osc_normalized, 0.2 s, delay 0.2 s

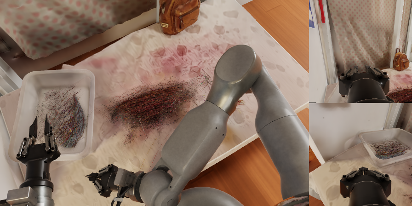R 383 171 88, 58 55 -60, 70 -72 2, 1. L 511 189 317, 93 -31 -18, -32 -95 0, 24. Camera 140 66 934, 38 -22 -90, -50 -87 0

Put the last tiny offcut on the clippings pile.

[0.012, -0.345, -0.003, -0.026, -0.016, -0.129, 1.00, 0.000, 0.000, 0.000, 0.000, 0.000, 0.000, 0.50]
